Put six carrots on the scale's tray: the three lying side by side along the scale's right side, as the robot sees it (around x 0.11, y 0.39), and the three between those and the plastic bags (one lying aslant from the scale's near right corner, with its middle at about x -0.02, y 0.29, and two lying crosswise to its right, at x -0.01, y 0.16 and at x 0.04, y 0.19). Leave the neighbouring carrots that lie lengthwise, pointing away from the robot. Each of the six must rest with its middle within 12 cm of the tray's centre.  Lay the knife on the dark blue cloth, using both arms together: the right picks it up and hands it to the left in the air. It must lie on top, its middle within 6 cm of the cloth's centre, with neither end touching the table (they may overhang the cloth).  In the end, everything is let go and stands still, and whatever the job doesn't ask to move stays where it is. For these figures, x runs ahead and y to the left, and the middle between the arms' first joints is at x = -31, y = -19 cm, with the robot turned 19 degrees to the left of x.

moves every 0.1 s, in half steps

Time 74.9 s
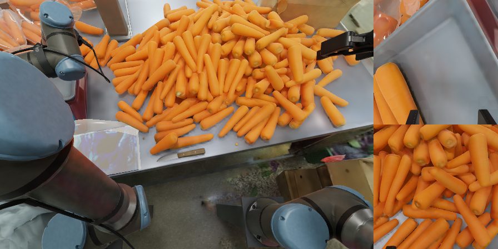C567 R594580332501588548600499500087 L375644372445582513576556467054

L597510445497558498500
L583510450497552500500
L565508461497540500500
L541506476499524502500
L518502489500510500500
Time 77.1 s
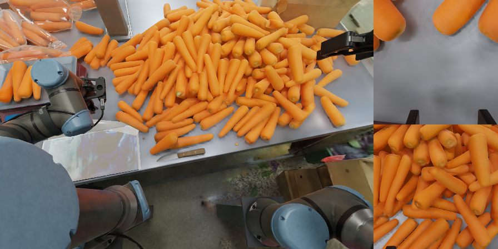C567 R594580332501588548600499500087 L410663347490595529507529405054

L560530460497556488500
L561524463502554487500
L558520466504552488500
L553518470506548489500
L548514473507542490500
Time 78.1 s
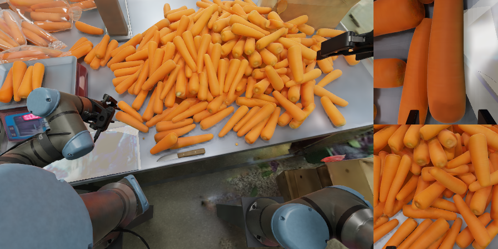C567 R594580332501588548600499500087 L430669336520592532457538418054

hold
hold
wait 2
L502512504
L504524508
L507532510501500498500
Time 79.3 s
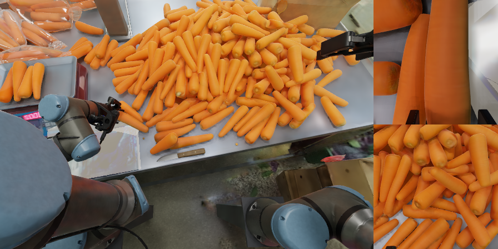C567 R594580332501588548600499500087 L431677339521591535457541419054

L505514504
L503510502
L502508504
L502508504
L502504501
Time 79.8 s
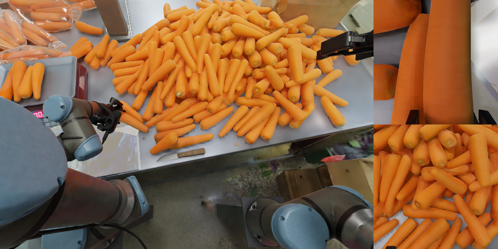C567 R594580332501588548600499500087 L432679340521591535457540419054

L499502502500502500460
L502500501500502500460
L502500501500500500460
L500498500500500500462
L499494502500500500463
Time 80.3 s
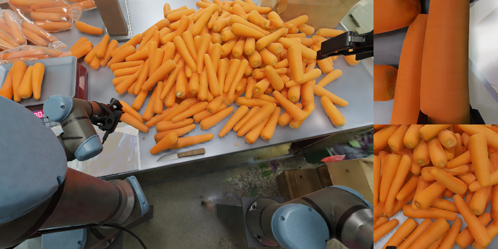C567 R594580332501588548600499500087 L432680340521591534457540419038

L499490502500500500463
L498482499
L498474496
L496470495
L495468496
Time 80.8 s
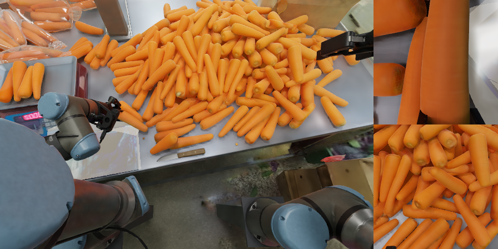C567 R594580332501588548600499500087 L432675339521592534457540419038

L497480498
L499490502
hold
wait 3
L497486500500498500490
L494450498500488500490
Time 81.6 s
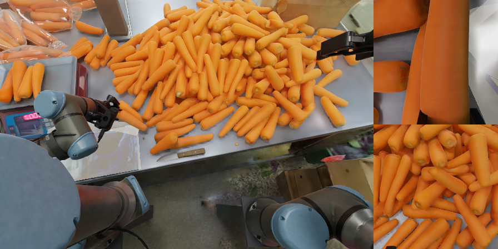C567 R594580332501588548600499500087 L431671339521591534458540419038

L492404491499478502490
L493368480499468502490
L501358466500466500490
L507374458503468500490
L508414466502480501490
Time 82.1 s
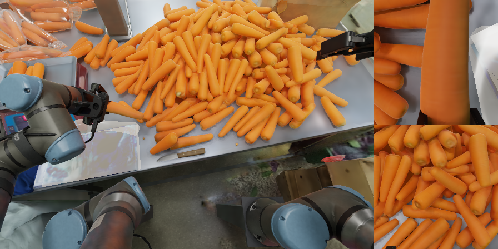C567 R594580332501588548600499500087 L431644333513591538477540411038

L503460482500490500490
L501490496
hold
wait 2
L497500500
L492500504498494499490
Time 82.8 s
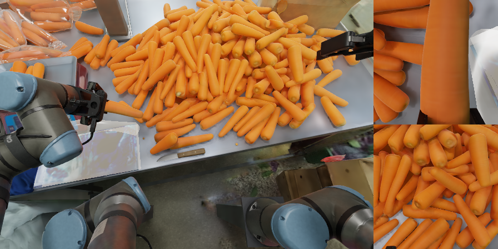C567 R594580332501588548600499500087 L431641332512592539480540411038

L482498507496486499490
L473498509492478497490
L465496513490472497490
L455498516488464496490
L447498520488458496490
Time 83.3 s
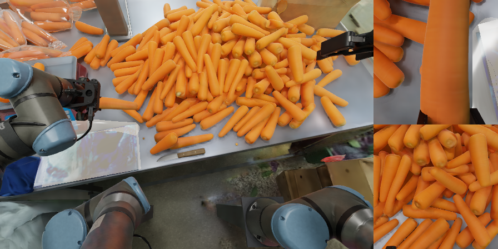C567 R594580332501588548600499500087 L424641334506594534500534406038

L441498521488452496490
L435498523488448496490
L428498526488442499490
L424500528488440499490
L420500530489436502490
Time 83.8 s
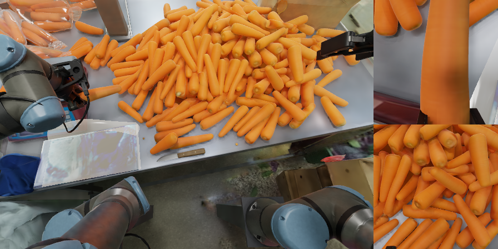C567 R594580332501588548600499500087 L408640340495597525541525413038

L417500530492436501490
L415502529492434504490
L415502529494434505490
L414504530495434506490
L417506530497436508490
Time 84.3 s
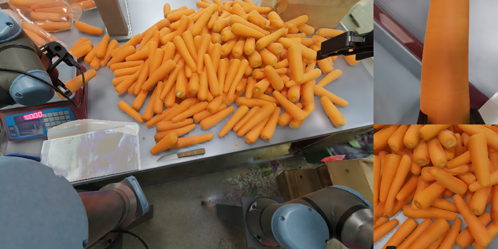C567 R594580332501588548600499500087 L390641346482597515576523440038

L420508530498436509490
L421508528500438510490
L425508526502442511490
L429508524503446512490
L434508520503450512490
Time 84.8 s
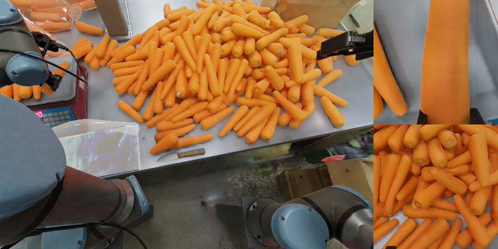C567 R594580332501588548600499500087 L373642352470595504593530482038

L443508519503456512490
L448506519503462512490
L456506515503468510490
L466506512503474510490
L476506509502480507490
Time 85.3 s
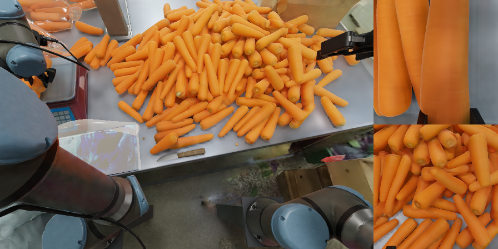C567 R594580332501588548600499500087 L361644356461592495591539512038

L484504505501488506490
L494500505
L500500500
L502500501
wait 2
L500512500500498500490
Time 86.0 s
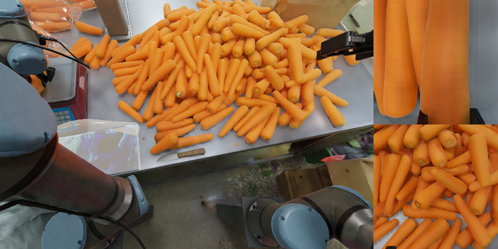C567 R594580332501588548600499500087 L360644357460591494590541515038

L500522500500494500490
L500526500500494500490
L500522500
L500520500
L500514500
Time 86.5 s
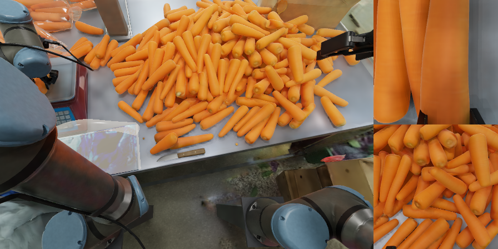C567 R594580332501588548600499500087 L359649357460591493590541518038

L500510500
L500508500
L501508498500500500514
L501506498500500500507
L500502500500500500507
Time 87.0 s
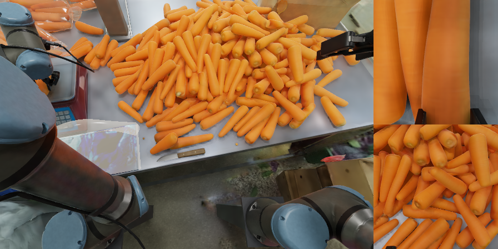C567 R594580332501588548600499500087 L360650357460591493590541518044

hold
L503488500
L504476501
L504466501
L503476502
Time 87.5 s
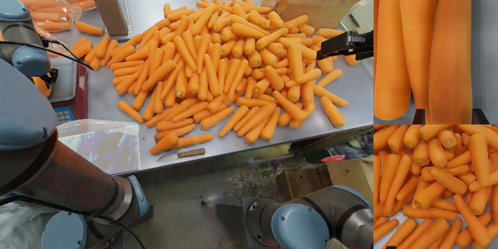C567 R594580332501588548600499500087 L360646357460591493590540518044

L504478501500500500506
L504476501500500500506
L502478501500500500506
L502490501
L500498500
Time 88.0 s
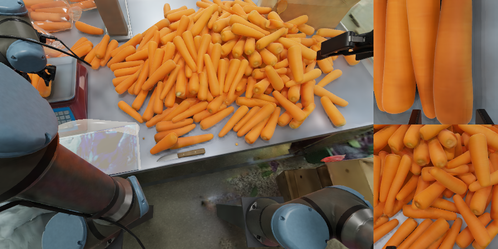C567 R594580332501588548600499500087 L361643357460591493590540518051

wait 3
L517502500503498500500
L566510500504494495500
L626518495506488492500
L669526485504484491500
L678526474504480491500
